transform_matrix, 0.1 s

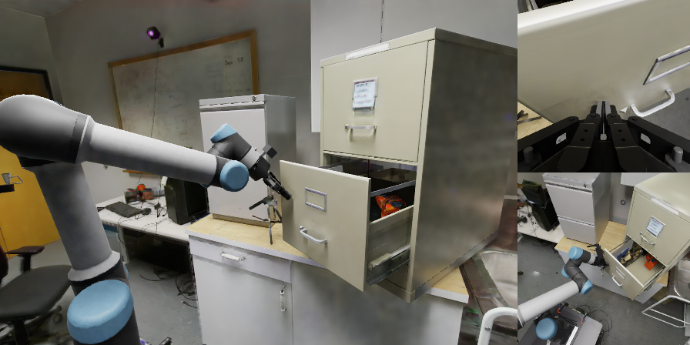R 519 -186 328, 42 -53 -74, -78 -63 0, 1. Camera -202 -540 591, 82 52 -22, 52 -85 -5
matrix: 0.461 -0.780 0.423 0.519 -0.575 -0.626 -0.527 -0.186 0.676 0.000 -0.737 0.328; gripper: 0.001

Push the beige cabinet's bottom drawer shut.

matrix: 0.457 -0.782 0.424 0.534 -0.575 -0.623 -0.530 -0.196 0.679 -0.002 -0.734 0.330; gripper: 0.000
